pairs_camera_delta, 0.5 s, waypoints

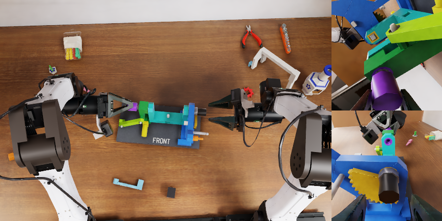R 141 5 828, -99 0 17, 7 -91 40, 45. L -111 -19 839, 99 -2 16, -16 -18 97, 28. Camera 906, 1 -36 -93

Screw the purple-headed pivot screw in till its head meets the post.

R: position x=+0 y=+0 z=+0 rotation rx=+0.1 ry=+0.0 rz=+0.0 grip=+1 | L: position x=+5 y=+1 z=+1 rotation rx=+23.6 ry=-0.4 rz=+3.3 grip=-3
